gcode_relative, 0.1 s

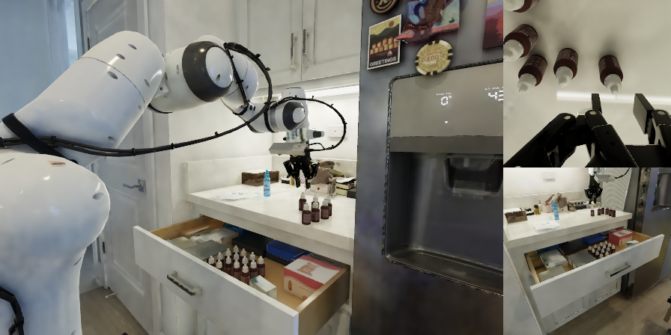R 786 -199 99, 22 -8 -97, 34 94 0, 37. Camera -183 -369 278, 93 36 -12, 36 -93 0

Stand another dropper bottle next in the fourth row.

G91 G1 X0.0 Y0.0 Z0.0 A-0.1 B0.1 C0.0 S36.4
